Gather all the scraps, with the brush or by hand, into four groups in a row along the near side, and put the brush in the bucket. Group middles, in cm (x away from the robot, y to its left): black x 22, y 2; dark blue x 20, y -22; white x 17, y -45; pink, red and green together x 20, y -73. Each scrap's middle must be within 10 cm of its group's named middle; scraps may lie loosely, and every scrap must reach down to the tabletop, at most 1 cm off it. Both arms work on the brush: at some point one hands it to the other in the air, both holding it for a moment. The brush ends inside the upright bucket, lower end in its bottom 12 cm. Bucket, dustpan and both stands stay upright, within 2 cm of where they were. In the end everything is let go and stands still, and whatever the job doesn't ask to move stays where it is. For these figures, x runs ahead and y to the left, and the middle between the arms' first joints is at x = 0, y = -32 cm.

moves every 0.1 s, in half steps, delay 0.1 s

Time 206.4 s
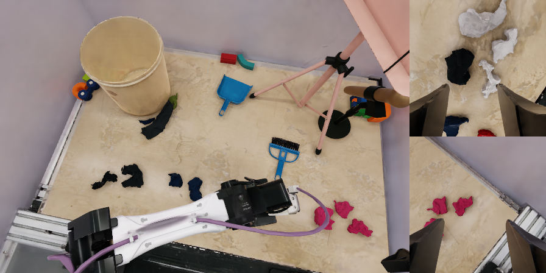C572 R612628219577545544549500413073 L531670253537593504513499401057

L470528524500500510500
L474526521500500510500
L473528517500502510500
L475528517500502510500
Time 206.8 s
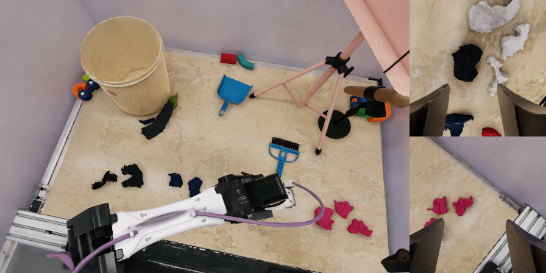C572 R612628219577545544549500413073 L528671256535593505515499401056

L473528519498500511500
L477526517498500511500
L478526512500502508500
L483526505500502508500
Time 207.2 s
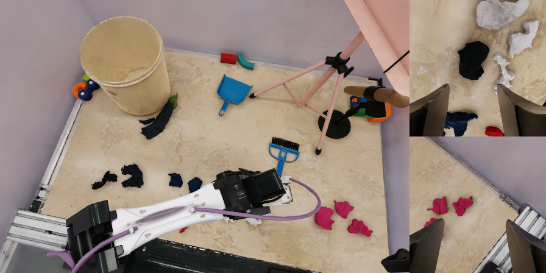C572 R612628219577545544549500413073 L527671258534594505516500401056

L484524503500504508500
L486522503499504506500
L489520504499502506500
L488520502499502506500
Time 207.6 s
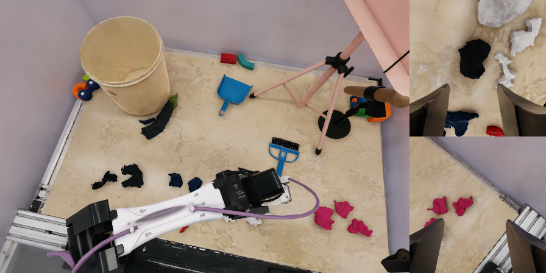C572 R612628219577545544549500413073 L526672258533594505515500401056

L493516503
L494514503
L496512501
L498510500
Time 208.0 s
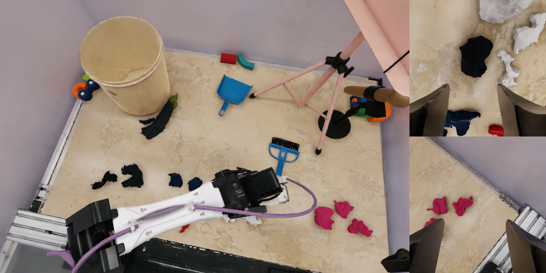C572 R612628219577545544549500413073 L525673258532595505515500401056

L500510498
L500508498
L500508498
L500506498
L500504500
hold
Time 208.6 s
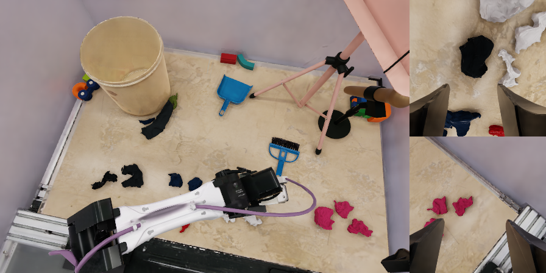C572 R612628219577545544549500413073 L525674258531595504515500401056

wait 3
L500516500
L500534500
L500550502
L507554503
L513548506501500494500
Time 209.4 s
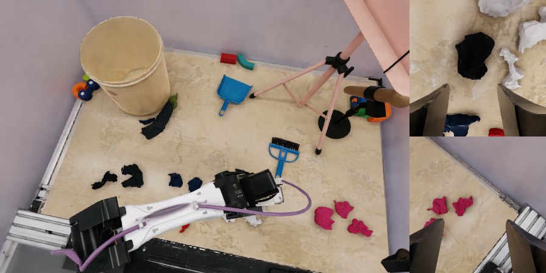C572 R612628219577545544549500413073 L522679258528596503515499401056

L518540509502500491500
L520530508502500489495
L520524508502500491495
L518512507502500491492
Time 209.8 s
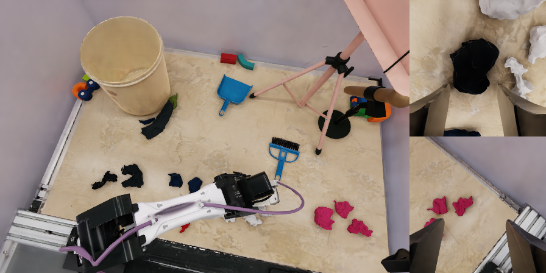C572 R612628219577545544549500413073 L522686258528596503515499401054

L517510505502502491492
L517510505502502491492
L515510503501500494492
L513510504501500494492
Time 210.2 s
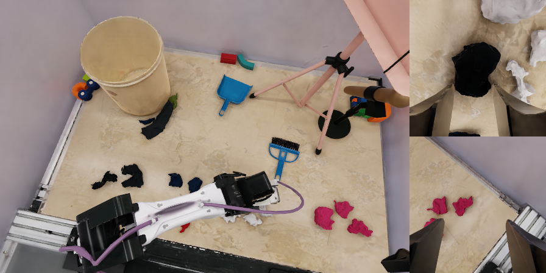C572 R612628219577545544549500413073 L523686258529596504515499401044

L511510502501500496492
L509512502501500496492
L507512503502500498492
L507512503502500498492
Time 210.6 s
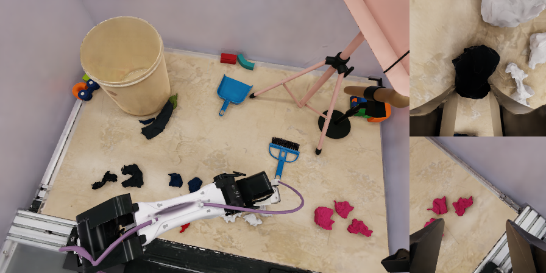C572 R612628219577545544549500413073 L524686258530595504515499401034

L505512503502500498492
L504512501502500498492
L504512501502500498495
L502512502502500500495
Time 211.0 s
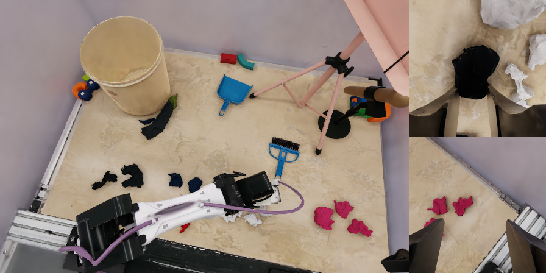C572 R612628219577545544549500413073 L524686258531595504515499401030

R486506521502490510495 L504484501502500500506
R471512540504478522495 L504456501
R455520553504470532492 L503428504
R446524557502468540492 L501398506
